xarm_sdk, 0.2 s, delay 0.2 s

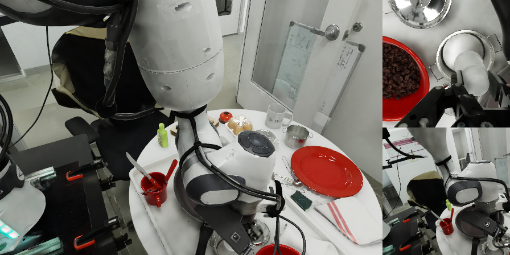R 472 -226 110, 0 1 -100, -23 97 1, 36. Camera 213 -458 751, 37 68 -64, 88 -48 0
arm.set_servo_cartesian([472.2, -226.3, 110.4, 179.5, 0.1, -166.7])
arm.set_gripper_position(349)

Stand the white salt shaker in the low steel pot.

arm.set_servo_cartesian([470.1, -229.8, 67.2, 179.8, 0.0, -166.7])
arm.set_gripper_position(0)
